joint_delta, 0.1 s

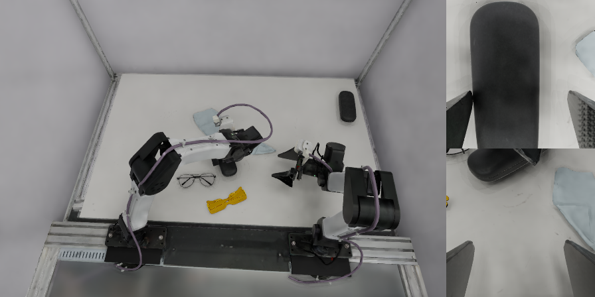R joints -5 86 19 28 -75 -36, 259 -174 79, 31 93 -17, 95 -32 -2, 81. L joints -54 118 84 -41 -37 -70, 316 10 48, 60 21 -77, 36 -93 2, 87. Camera -182 -12 960, 49 4 -87, 5 -100 -2

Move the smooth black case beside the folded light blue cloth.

R500500500500500500501 L502508478508496502499
